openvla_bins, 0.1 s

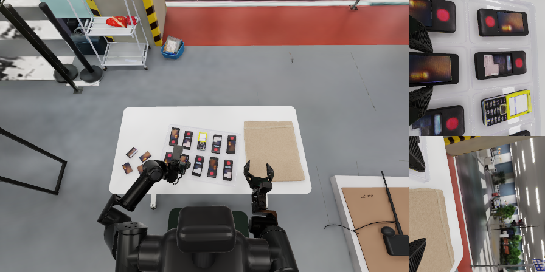R 297 128 1150, 13 -85 52, 98 17 4, 95. L -131 157 1268, 12 -8 99, 98 19 -10, 52. Camera 1243, -2 -42 -91

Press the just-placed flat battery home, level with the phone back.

128 128 128 128 128 128 255 128 128 123 128 128 128 142
